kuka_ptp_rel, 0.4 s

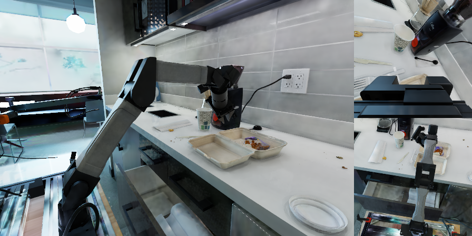R joints -3 129 125 -42 -31 -63, 589 27 103, 62 49 -61, 78 -42 46, 21. Camera -1 -460 287, 55 80 -23, 82 -57 -1

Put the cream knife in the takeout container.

PTP_REL {A1 5.43, A2 -5.00, A3 -7.86, A4 6.58, A5 12.26, A6 17.97}
GRIP(30.3)
